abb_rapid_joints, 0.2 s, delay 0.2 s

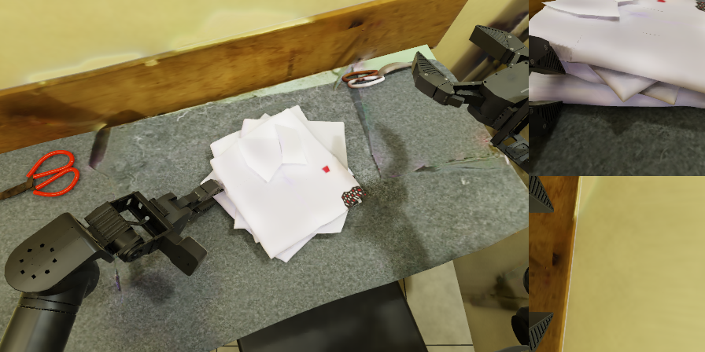R joints 6 -8 -12 -160 -17 73 4, 481 -237 280, 96 13 -25, 14 -99 3, 108. L joints -12 65 -26 -102 -36 -36 -34, 411 200 25, 37 -61 -71, -36 61 -71, 32. Camera 204 146 718, 29 -9 -95, -29 -96 0
T_ROB_R: MoveAbsJ [6.0,-8.0,-11.7,-160.2,-16.8,72.8,3.7], vmax, fine, tool0;
T_ROB_R: g_MoveTo 107.8;
T_ROB_L: MoveAbsJ [-12.3,65.2,-26.3,-101.9,-35.7,-36.0,-34.5], vmax, fine, tool0;
T_ROB_L: g_MoveTo 32.1;

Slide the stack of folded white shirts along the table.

T_ROB_L: MoveAbsJ [-12.5,64.8,-26.5,-101.7,-35.9,-36.0,-34.5], vmax, fine, tool0;
T_ROB_L: g_MoveTo 32.0;
